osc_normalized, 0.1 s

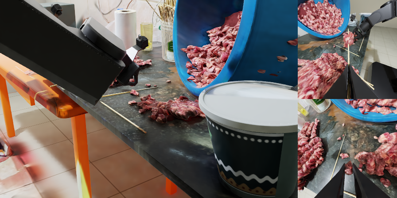R 551 41 68, 63 33 -70, 15 -94 -30, 18. L 466 285 136, 39 -85 -35, -91 -42 0, 3. Camera 69 -748 389, 52 76 -38, 82 -57 0

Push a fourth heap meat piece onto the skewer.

[0.005, 0.000, 0.058, 0.105, 0.027, 0.027, 0.91, 0.000, 0.000, 0.000, 0.000, 0.000, 0.000, 1.00]
